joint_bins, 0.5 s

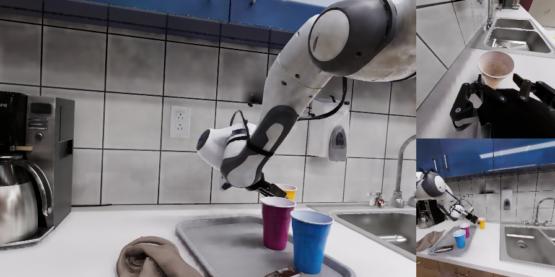R joints 15 53 -4 -77 -61 113 -59, 753 -43 83, 20 -82 -54, -97 -23 0, 87. Camera -78 425 316, 96 -26 -5, -25 -97 6

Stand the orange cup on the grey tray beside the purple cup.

125 130 126 129 127 132 127 254
